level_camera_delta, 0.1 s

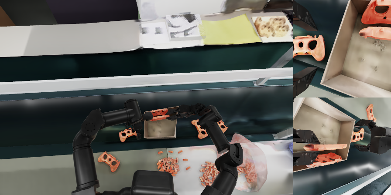R 168 1196 476, -70 71 2, -13 -16 98, 18. L -60 1254 383, -7 100 -3, 32 0 -95, 98. Camera 1287, 1 89 46, 100 -1 0

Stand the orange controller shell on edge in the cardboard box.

R499511501498500500482 L499507499500500500501
